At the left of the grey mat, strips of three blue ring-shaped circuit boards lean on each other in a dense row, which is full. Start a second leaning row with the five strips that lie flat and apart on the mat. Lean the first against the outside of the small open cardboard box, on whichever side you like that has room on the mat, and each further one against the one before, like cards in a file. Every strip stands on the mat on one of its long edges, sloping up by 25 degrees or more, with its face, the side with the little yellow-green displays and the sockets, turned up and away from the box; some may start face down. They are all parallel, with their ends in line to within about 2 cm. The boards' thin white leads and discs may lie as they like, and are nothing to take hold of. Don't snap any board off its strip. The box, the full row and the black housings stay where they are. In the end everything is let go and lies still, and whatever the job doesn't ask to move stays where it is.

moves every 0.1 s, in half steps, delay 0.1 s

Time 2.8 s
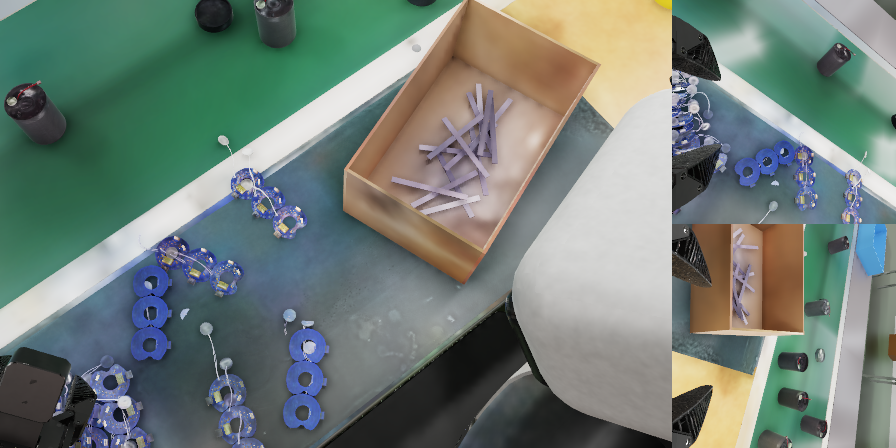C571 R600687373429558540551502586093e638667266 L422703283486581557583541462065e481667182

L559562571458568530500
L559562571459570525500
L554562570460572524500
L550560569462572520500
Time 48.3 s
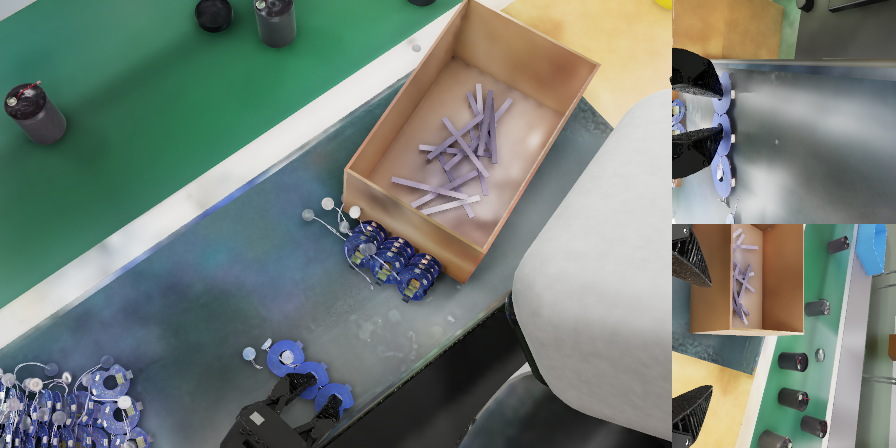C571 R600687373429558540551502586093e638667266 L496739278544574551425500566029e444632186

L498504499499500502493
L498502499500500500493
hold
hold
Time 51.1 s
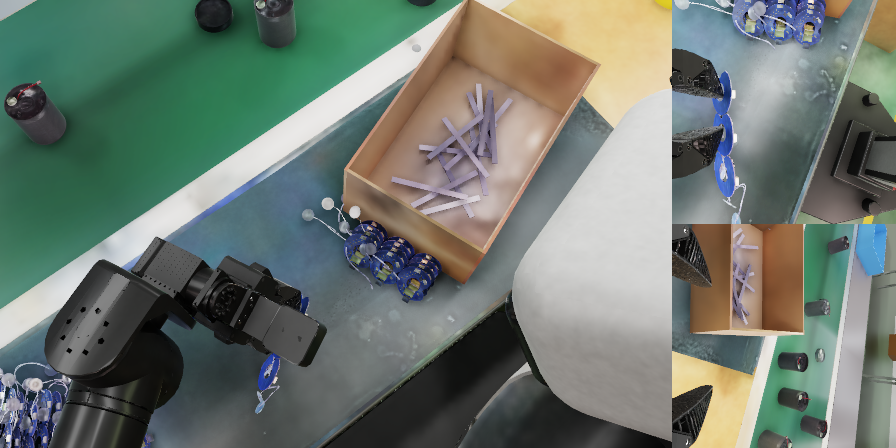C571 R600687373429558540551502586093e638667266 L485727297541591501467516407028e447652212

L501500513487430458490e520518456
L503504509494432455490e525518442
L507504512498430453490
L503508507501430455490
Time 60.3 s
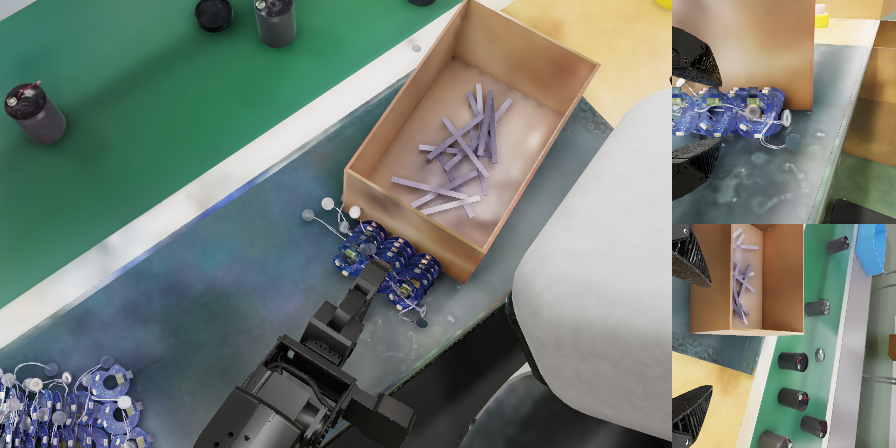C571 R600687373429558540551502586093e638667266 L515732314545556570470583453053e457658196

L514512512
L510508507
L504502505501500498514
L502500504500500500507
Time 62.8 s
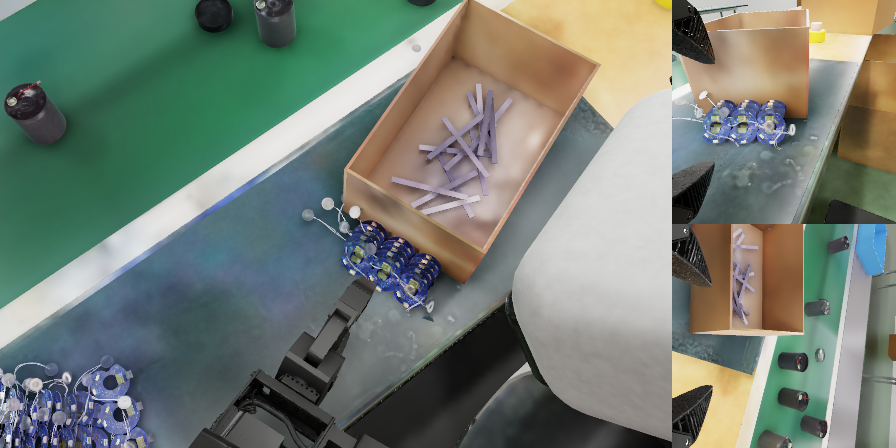C571 R600687373429558540551502586093e638667266 L508720304546554571471584454093e451645186

hold
hold
hold
hold
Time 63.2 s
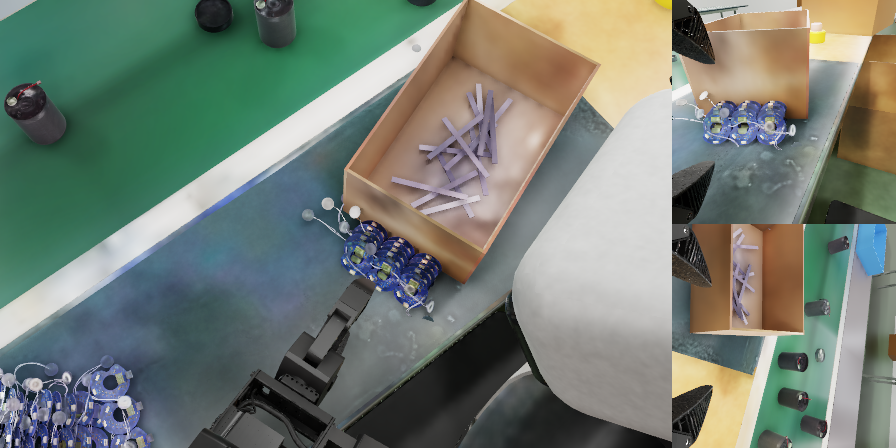C571 R600687373429558540551502586093e638667266 L508720304546554571471584454093e451645186

hold
hold
hold
hold
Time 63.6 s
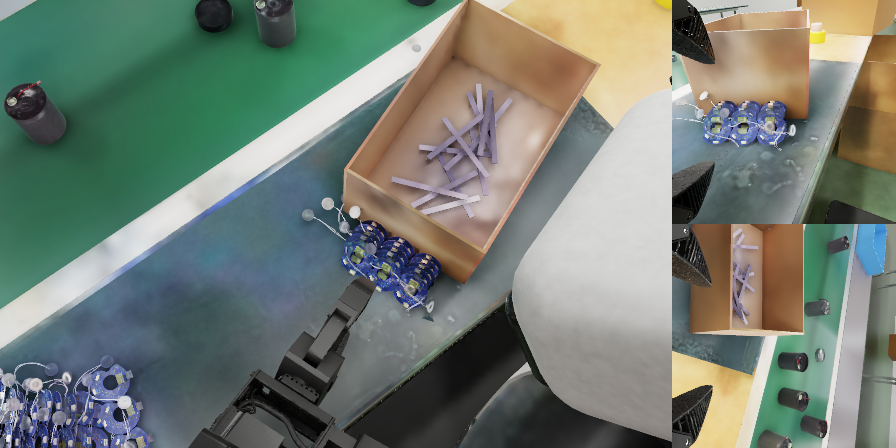C571 R600687373429558540551502586093e638667266 L508720304546554571471584454093e451645186

done
